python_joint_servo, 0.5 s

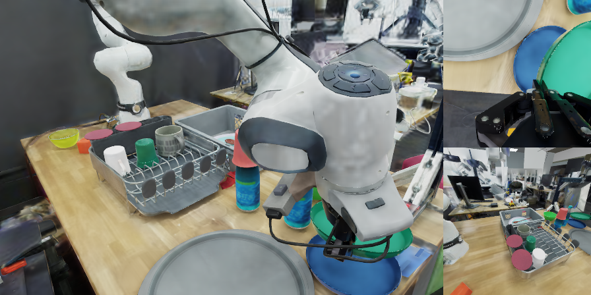R joints -21 40 -8 -102 40 149 12, 627 -315 122, 31 11 -94, 90 28 33, 5. Camera 236 -520 515, 51 75 -42, 81 -58 -6
arm.servo_j([-0.366, 0.693, -0.145, -1.781, 0.701, 2.606, 0.204])
arm.gripper.move(0.005)

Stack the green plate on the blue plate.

arm.servo_j([-0.401, 0.809, -0.097, -1.736, 0.747, 2.679, 0.140])
arm.gripper.move(0.000)
